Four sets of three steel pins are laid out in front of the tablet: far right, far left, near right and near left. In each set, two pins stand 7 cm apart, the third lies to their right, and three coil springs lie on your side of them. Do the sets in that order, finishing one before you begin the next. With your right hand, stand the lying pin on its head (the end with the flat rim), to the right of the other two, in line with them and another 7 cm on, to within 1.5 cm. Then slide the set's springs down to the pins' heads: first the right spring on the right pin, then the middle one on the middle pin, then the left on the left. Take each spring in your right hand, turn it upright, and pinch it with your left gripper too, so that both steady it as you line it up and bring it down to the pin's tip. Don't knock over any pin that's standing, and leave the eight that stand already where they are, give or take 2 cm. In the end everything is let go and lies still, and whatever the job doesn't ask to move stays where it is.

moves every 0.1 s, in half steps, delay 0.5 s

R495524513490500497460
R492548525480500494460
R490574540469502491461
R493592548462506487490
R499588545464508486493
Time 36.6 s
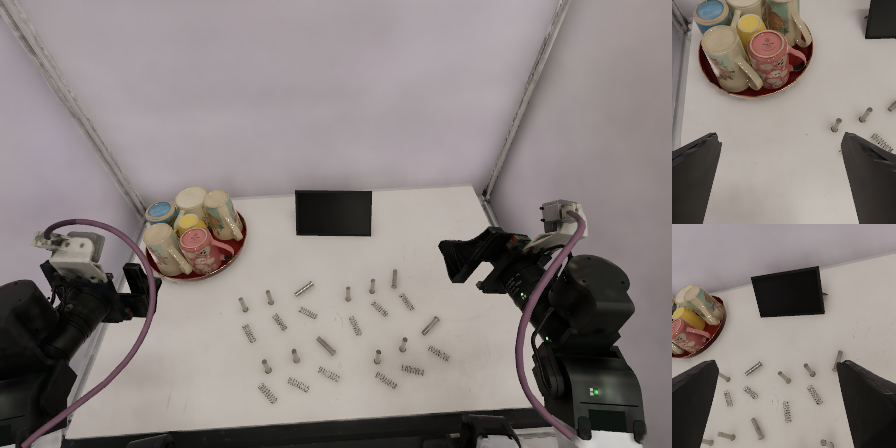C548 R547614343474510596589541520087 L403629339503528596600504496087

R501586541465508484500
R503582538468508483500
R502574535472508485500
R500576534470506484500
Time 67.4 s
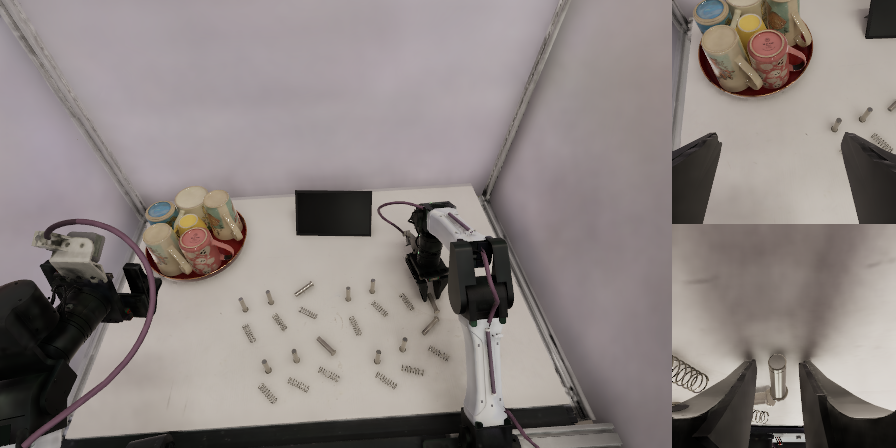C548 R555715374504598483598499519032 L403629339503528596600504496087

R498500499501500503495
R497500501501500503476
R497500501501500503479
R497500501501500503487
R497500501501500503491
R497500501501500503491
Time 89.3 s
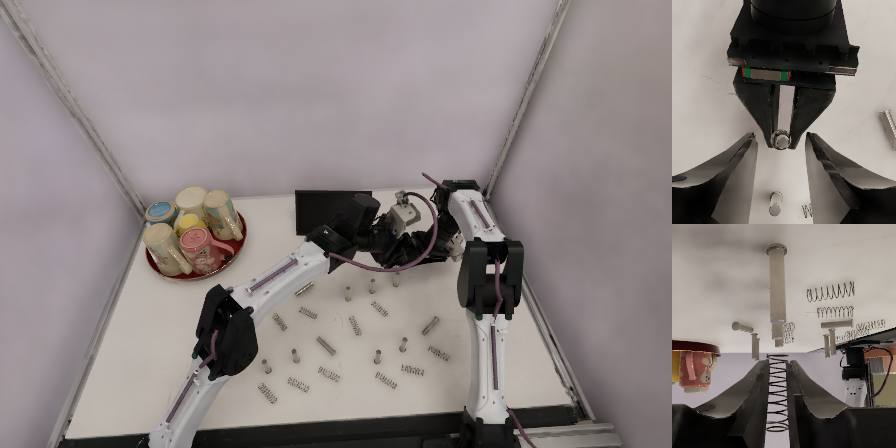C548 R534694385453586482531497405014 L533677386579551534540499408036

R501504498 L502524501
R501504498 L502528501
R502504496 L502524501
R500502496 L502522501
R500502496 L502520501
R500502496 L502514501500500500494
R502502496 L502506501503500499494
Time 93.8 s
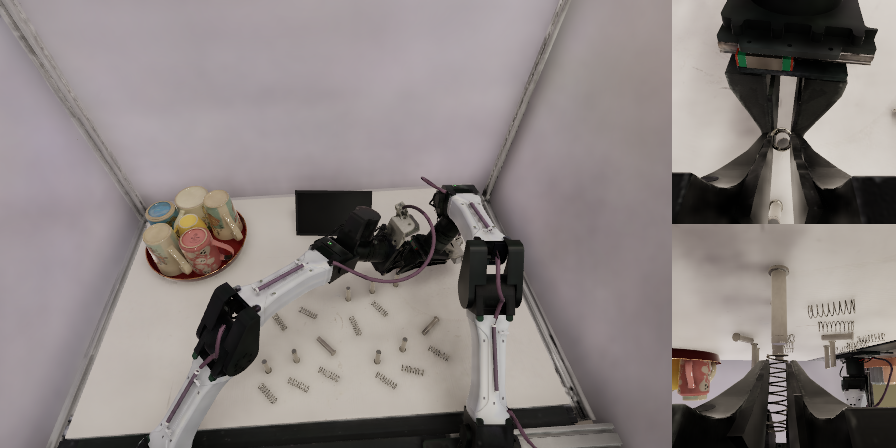C548 R535698385454587483531498405014 L534686386579551534540499408015

L501494498
L503494499
L503494499
L503494499
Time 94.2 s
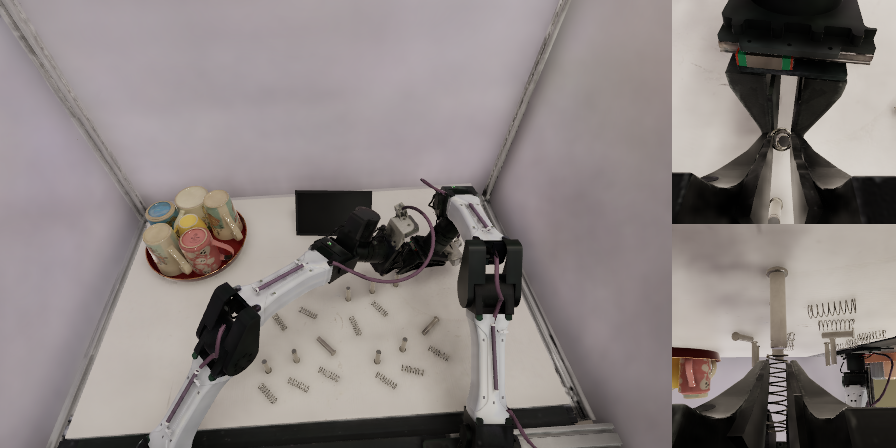C548 R534699384453586482531497405014 L533687386579551534540499409015

L503494499
L503494499
L503494499
L501494498
R502500501 L503498499
R502502501 L503500499
R501504498500500500490 L503502499
R501506498 L503506499
R501508498497500501490 L503508499499500502500
R501510498 L503510499
R501512498 L503512499
R501514498 L503514499
R503514499 L502512501
R503514499 L502512501
R503514499 L502512501
R503514499 L503514499
R503514499 L503512499
R503514499 L502512501
R503512499 L502512501
R503512499 L502512501
R504510497 L502510501
R504506497 L502506501
R503502499
hold
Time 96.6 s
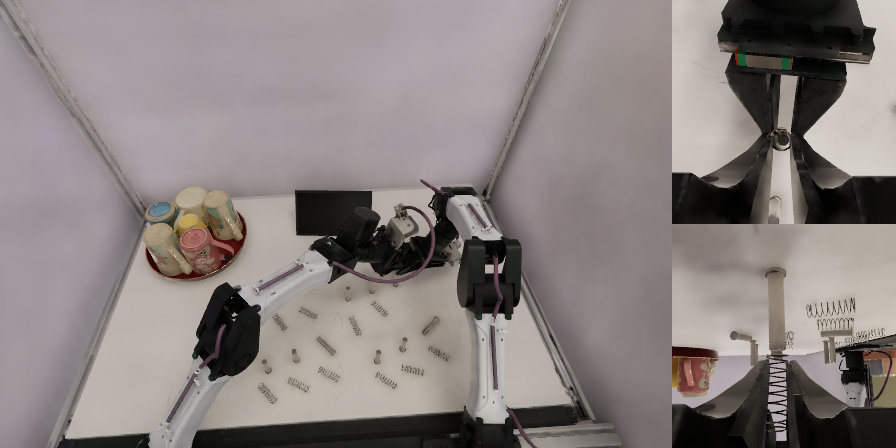C548 R534699384452586481531496405014 L533687386578552534541498409015

hold
hold
R499502497497500501490 L498512499497500501500
R497504496495500504490 L497524494495500506500
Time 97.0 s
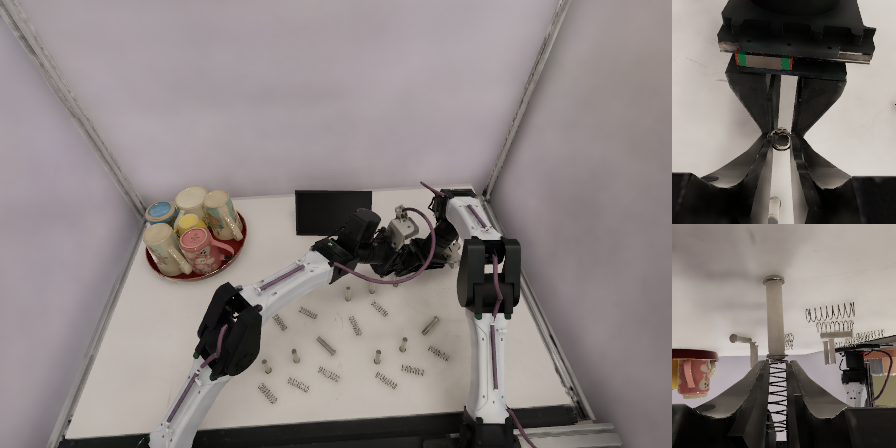C548 R534700384451585480531495405014 L533689386578553533540498409015

R497506496495500504490 L497528494495500506500
R497508496495500504490 L497530494495500506500
R496504498 L497528494495500506500
R496500498496500503490 L496526495495500506500
R496498498496500503533 L496526495495500506500
R496494498498500504533 L496528495493500505500
R498488499498500504530 L496528495493500505500
R498480499 L496532495493500505500
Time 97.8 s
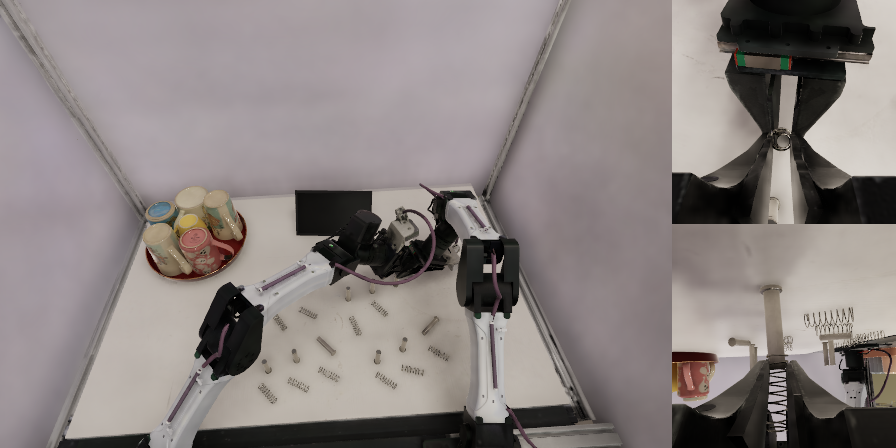C548 R534702384451585479531494405014 L533691385578554533540498409015

R501470498 L496540495492500507500
R504462497 L494546495492500507500
R512454495 L496542498495500506500
R518450491 L499536502496500503500
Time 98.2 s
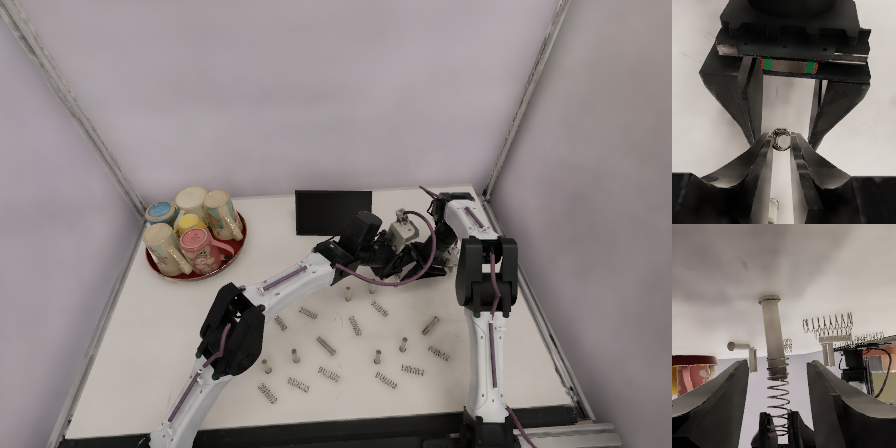C548 R534704383451584477531492405045 L533692385577554533540497409015

R525452486 L499536502
R529454483 L497540501
R520462483 L495544497495500504500
R510466485 L493548496495500506500
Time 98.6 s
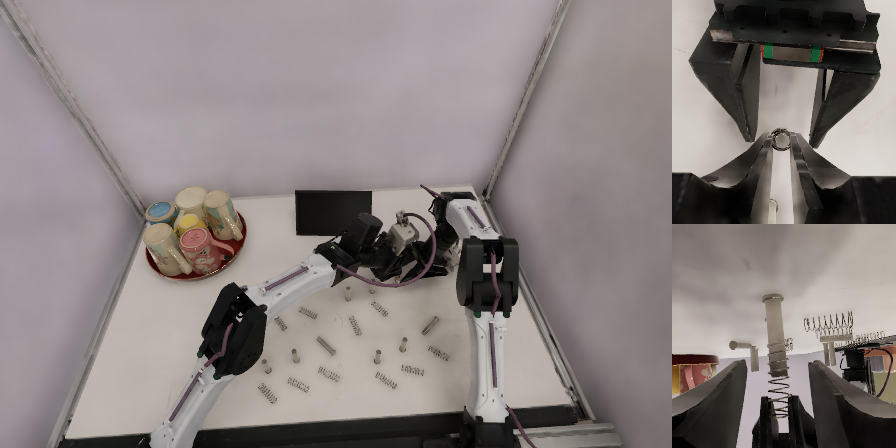C548 R535703384451584478530493405046 L533694385577555532540497409015

R499470488 L492546494492500507500
R494470490 L490544493491500509500
R493470492 L490540493492500507500
R495474493 L490536493492500507500
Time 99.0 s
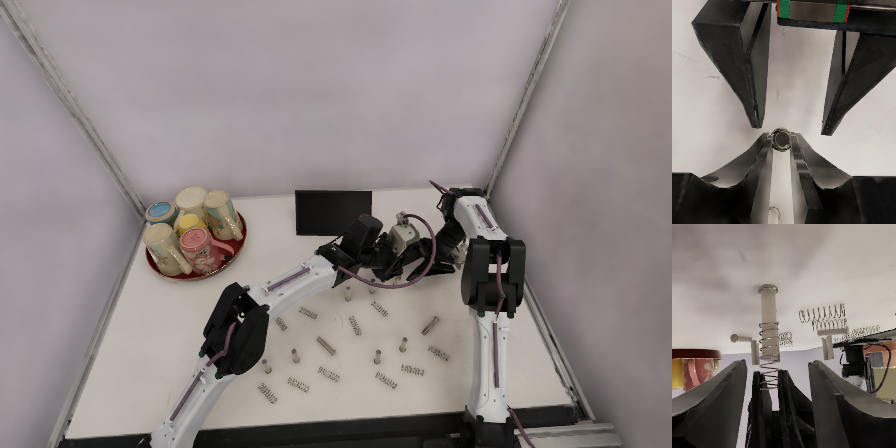C548 R539700384450584478529493405046 L534695386578554533540498408015

R495480493 L490532493492500507500
R496484495 L490532493492500507500
R496488498 L490530493492500507522
R497488501 L490528493492500507522
